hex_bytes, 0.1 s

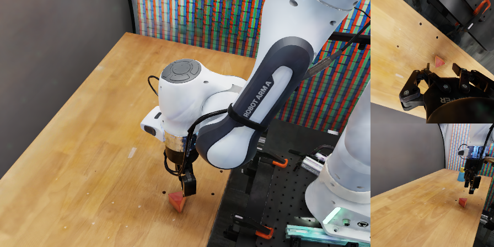R -5 722 479, 1 100 1, 24 0 -97, 70. Camera 822, 0 73 68, 100 0 0

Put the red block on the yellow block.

7FF8017FB8037F87F62C6
